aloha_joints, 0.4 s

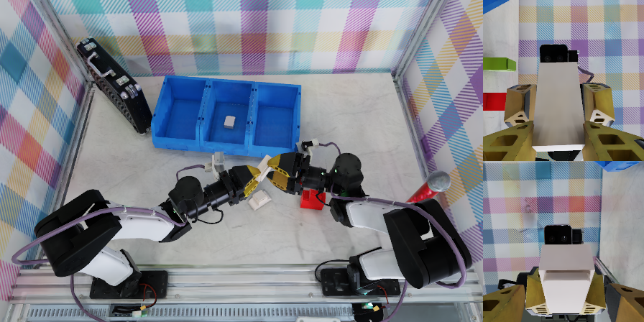R joints 18 78 17 61 -58 91, 242 -75 195, 24 97 0, -1 0 -100, 59. L joints -52 86 23 63 11 -90, 225 -35 195, 45 -89 0, 0 0 100, 31. Camera -165 -12 950, 50 1 -87, -1 -100 -2
[-0.902, 1.498, 0.406, 1.103, 0.199, -1.571, 0.33, 0.320, 1.355, 0.304, 1.063, -1.005, 1.587, 0.62]

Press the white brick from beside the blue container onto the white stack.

[-0.902, 1.498, 0.406, 1.103, 0.199, -1.571, 0.00, 0.371, 1.402, 0.325, 1.097, -0.942, 1.611, 0.62]
